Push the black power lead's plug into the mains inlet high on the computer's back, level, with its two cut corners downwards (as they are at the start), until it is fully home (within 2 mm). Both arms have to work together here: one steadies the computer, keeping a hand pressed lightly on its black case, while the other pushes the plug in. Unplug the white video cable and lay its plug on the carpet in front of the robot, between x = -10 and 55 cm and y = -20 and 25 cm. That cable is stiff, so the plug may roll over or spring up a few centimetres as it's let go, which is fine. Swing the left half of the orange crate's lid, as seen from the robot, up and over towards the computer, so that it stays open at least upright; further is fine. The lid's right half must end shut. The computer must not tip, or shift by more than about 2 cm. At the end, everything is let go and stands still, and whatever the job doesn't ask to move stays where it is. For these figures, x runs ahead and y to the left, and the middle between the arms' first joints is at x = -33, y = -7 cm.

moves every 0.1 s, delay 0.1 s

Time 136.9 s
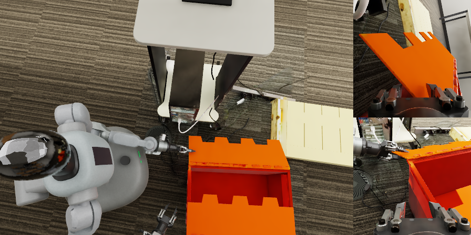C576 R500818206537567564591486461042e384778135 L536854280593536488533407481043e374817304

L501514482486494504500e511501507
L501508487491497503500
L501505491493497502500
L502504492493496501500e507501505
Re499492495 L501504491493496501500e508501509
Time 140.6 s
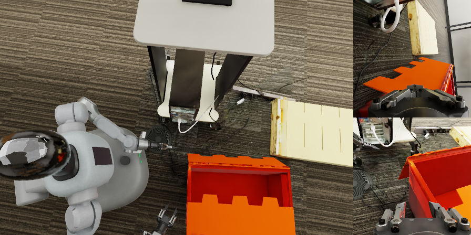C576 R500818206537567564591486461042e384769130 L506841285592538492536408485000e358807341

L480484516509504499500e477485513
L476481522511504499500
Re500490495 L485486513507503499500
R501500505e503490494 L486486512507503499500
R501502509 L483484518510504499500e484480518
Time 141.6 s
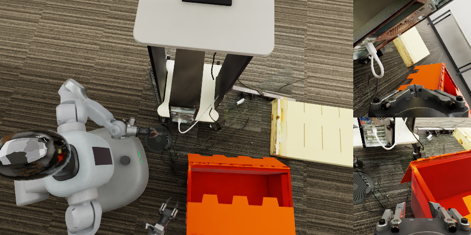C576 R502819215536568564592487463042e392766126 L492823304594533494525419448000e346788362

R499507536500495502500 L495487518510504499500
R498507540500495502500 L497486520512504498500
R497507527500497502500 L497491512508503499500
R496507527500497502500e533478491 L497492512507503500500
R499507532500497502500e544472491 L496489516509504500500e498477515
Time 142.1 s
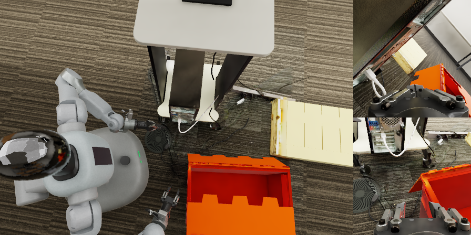C576 R502821230531568566594489468042e406763123 L491817312595531494520427434000e346778371

R497509536498495502500 L497486520512504499500e499471518
R495509523499496502500 L497491512508502499500
R494511523499497503500e526502505 L497492512507502499500
R499510530500497503500e527520512 L496489516509503499500
R497510537500496503500 L497485520512504498500
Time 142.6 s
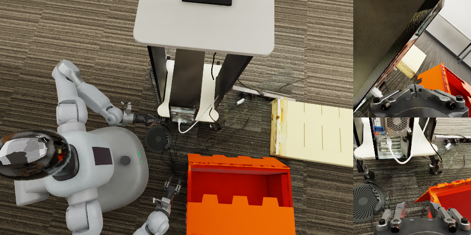C576 R504823245527568568596490473042e425758123 L489811320595530494514440421000e347764380

R495510527501497503500 L498491512508503499500
R497506529501497503500 L498491512507503499500
R500507531500497502500e528515516 L497486515509504499500
R499506541502497502500e539502515 L498483518512504499500e527442521
R496509525500498503500 L498490510508503500500e516465510
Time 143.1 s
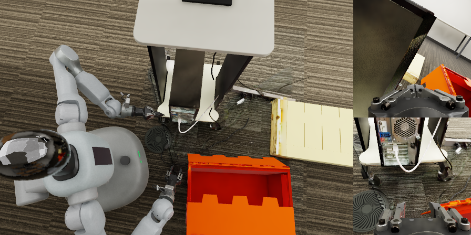C576 R505824261522569569597492478042e437770131 L489803328596527493507454411000e352746388

R495511524499497503500 L499486508507503499500
R499509531500497502500 L500477511509503499500
R498510537500496503500 L501469515512503498500e441515471
R496510525500497503500e527494514 L501477513507501498500e462511479
R498510524499497502500 L502477510506501498500
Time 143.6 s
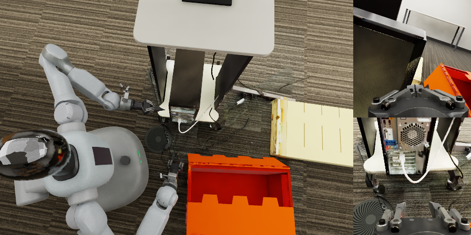C576 R505826275517569571598494482042e452768138 L489794332596527491500468405000e343740385

R499511530499497502500 L501473510509503499500
R499508539500497502500 L502465512511503498500
R497507526500498502500 L501477509507501499500
R498509525500497502500 L502477508507502498500
R500510530500497502500e523501525 L503473509509503499500
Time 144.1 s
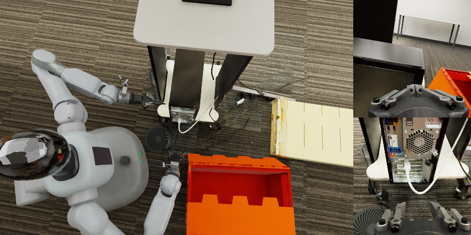C576 R505829289512570571599496487042e466768149 L490780337596525491495483402000e332742378

R500509537500497502500e526501531 L504466513511503498500
R500513537500498502500 L509473509509502498500
R500517536 L515480507507501498500
R500514529 L514488504505501500500
R500515529e518497527 L517496503
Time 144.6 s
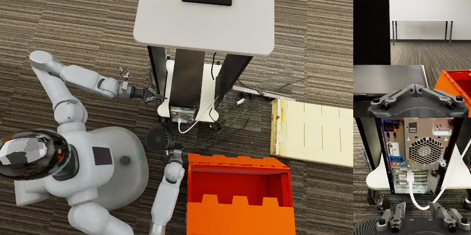C576 R507833304508569572600498490042e474771161 L494768340597523490490498401000e332743377

R502517529e519493528 L521503501
R500517524 L519506499
R498516520 L512506501
R500511518 L507505501
R499510516e512490517 L504505501
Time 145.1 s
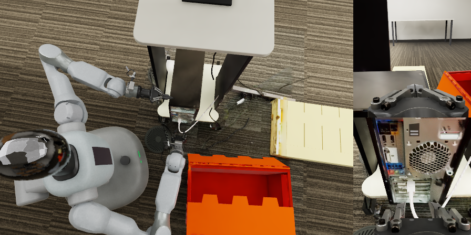C576 R508840318508569571600498491042e481771173 L502767340597523490490500401000e343740385

R499509513e513485514 L503505501
R500510508 L503504501
R498510505 L502504501
R499506506 L501504501
R499505506e509487508 L500504502
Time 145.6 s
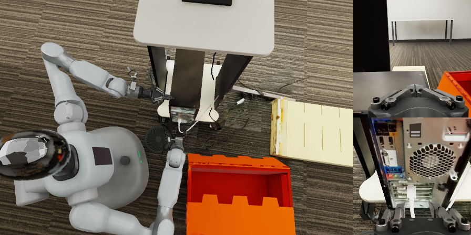C576 R508842323508570571600498491042e485767179 L504767339597523490490500401000e346739387

R499505506e510484509 L499504502
R499507503 L499503502
R498508504 L499503501
R499505503 L499503501
R498503501e505491504 L500502501
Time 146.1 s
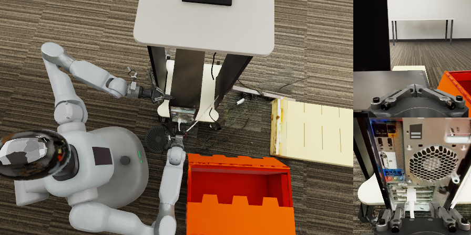C576 R509843325508569571600498491042e488764182 L504768340597523490490500401000e346739387

R498503500e505490503
R498503499
R497504500
R498502500
hold
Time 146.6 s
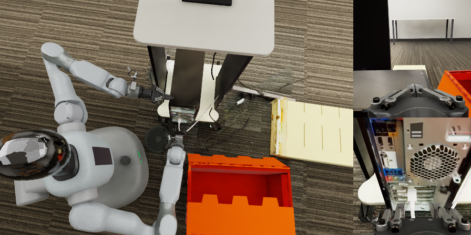C576 R508844326508570571600498491042e489762183 L504768340597524490490500400000e346739387

hold
hold
R499504503500499500492 L498503500
R498507507500499500492 L497505500
R498512512500499500494 L496507501
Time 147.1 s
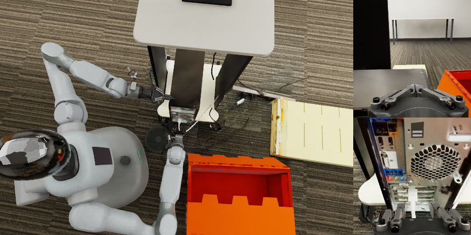C576 R508844326507569572600499491040e489762184 L504769340597524490490500400000e346739387

R497514514e505498518 L496507501
R498512511e505495517 L496507501
R500510508 L498505501
R501509507 L499504500
R501508507 L500503500
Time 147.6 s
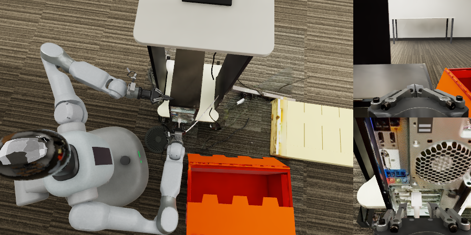C576 R507850332507569572600499492034e490761191 L502772340597524490490500400000e345739386

R501507505 L500503500
R501505503e503494508
R501504503e504492508 L500502500
R502505503 L500504500
R501506503 L500506500
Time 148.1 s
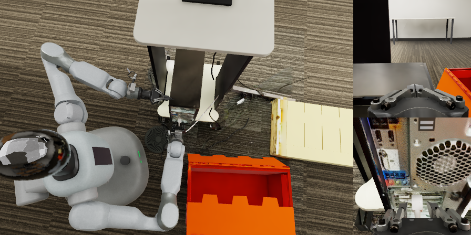C576 R507852334507569572600499492034e491761194 L502773340597523490490500400000e345739386

R501503502499500500466 L499507500
R500501500499500500465 L499508500
R500500500500500500476 L498508500
R501500500500500500481 L498508500
R501500500500500500481 L498508500
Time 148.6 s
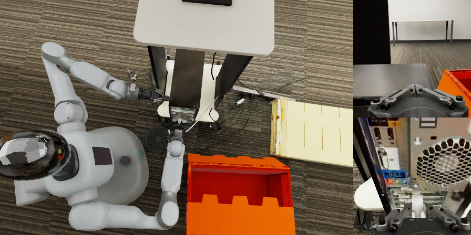C576 R507853335507570571600499492019e491761195 L503773340597522490490500400000e346739387

R501500500500500500481 L498508500
L498508500
L498508500
L498508500
L498508500
L498508500
L498508500
L498508500
L498508500
R500500498 L498508500
R500500496 L498508500
R499500491 L498508500
R499501485 L498508500
R498503476 L498508500
R497506471 L498508500
R499514469500502500490 L498508500
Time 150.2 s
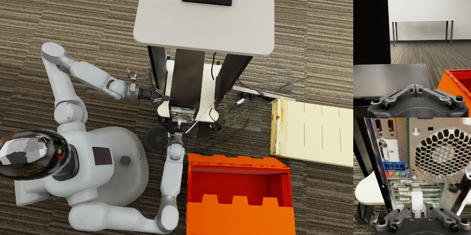C576 R507853329507570571600498492019e491761191 L503773340597522490490500400000e346739387

R499522470500503501490 L498508500
R499519479 L498508500
R503521487500503500490 L498508500
R508527491500505500490 L498508500
R508535487499506501490 L498508500
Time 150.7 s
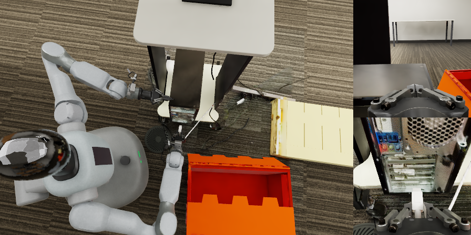C576 R509862320510569571599499487019e488764184 L503773340597522490490500400000e346739387

R509534490500506500490 L498508500
R510535492500506500490 L498508500
R509537492499506500490e487526504 L498508500
R506522495499504500490e490519502 L498508500
R506521497500504500490 L498508500
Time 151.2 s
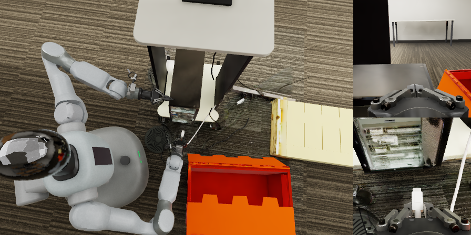C576 R514880314517570569597499477019e484773186 L503773340597522490490500400000e346739387

R511525497501505500490 L498508500
R508537493500506500490 L498508500
R507537494500504500490 L498508500
R504537497500503500490 L498508500
R503533497e486522513 L498508500
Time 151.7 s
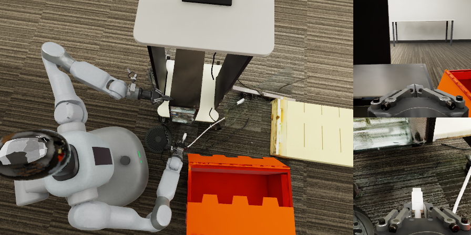C576 R518892313523569569595499470019e480781189 L503773340597522490490500400000e346739387

R499532499e485522513 L498508500
R502526501 L498508500
R502522502 L498508500
R500519501 L498508500
R499516500 L498508500
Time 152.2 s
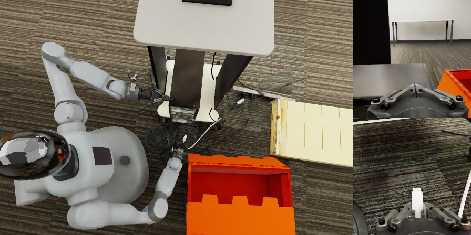C576 R519908312524569568595499468019e474790196 L503773340597522490490500400000e346739387

R498513500 L498508500
R498511500 L498508500
R498509500 L498508500
R498508500 L498508500
R498507500e493507503 L498508500
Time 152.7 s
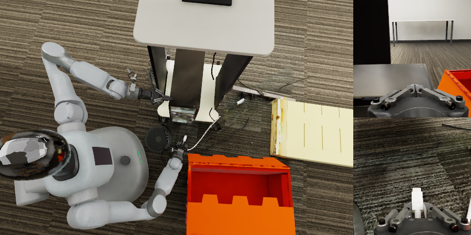C576 R519913312524569568595499468019e472792200 L503773340597522490490500400000e346739387

R497506500e493507502 L498508500
R498505501 L498508500
R500505501 L498508500
R498503501 L498508500
R498502500 L498508500
